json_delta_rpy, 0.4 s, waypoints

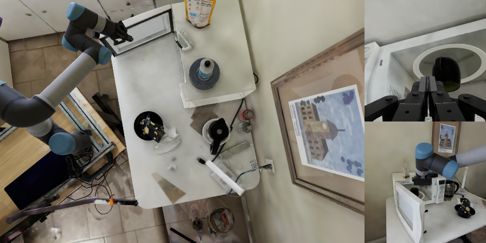R 478 443 339, 62 -24 -75, 37 93 0, 1. Camera 629 -106 1525, 1 6 -100, 97 -22 0

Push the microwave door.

{"arm": {"position": {"x": -65.6, "y": 110.3, "z": 27.7}, "rotation": {"roll": 1.0, "pitch": 2.6, "yaw": -10.1}, "grip": 0.00}}
